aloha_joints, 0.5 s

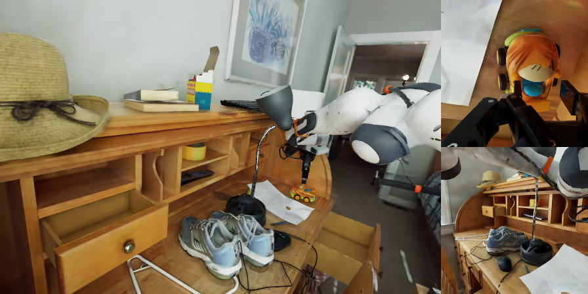R joints -21 67 -47 -64 41 121 105, 504 -611 276, -4 -17 -98, 19 -97 16, 49. Camera 354 465 669, 50 -82 -27, -83 -54 11
[-0.362, 1.174, -0.824, -1.116, 0.712, 2.120, 1.840, 0.55]

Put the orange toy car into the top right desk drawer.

[-0.461, 1.218, -0.736, -1.059, 0.763, 2.145, 1.763, 0.99]
